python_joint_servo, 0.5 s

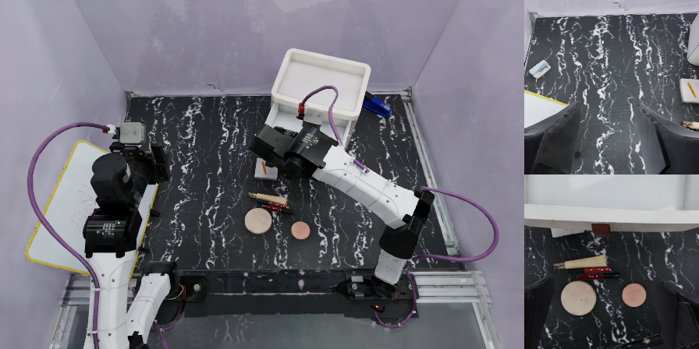R joints 58 102 114 -85 43 70, 267 -55 266, 70 -20 -69, -31 -95 -3, 91. L joints 0 40 62 -36 2 -1, 250 296 334, 97 -5 -25, -4 -100 1, 54. Camera -178 32 975, 50 0 -87, -1 -100 -1
right.servo_j([1.010, 1.784, 1.987, -1.491, 0.753, 1.218])
right.gripper.move(0.091)
left.servo_j([-0.005, 0.703, 1.078, -0.632, 0.037, -0.010])
left.gripper.move(0.054)

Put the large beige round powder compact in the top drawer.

right.servo_j([1.126, 1.896, 1.891, -1.499, 0.761, 1.438])
left.servo_j([0.022, 0.735, 1.092, -0.677, 0.142, 0.045])
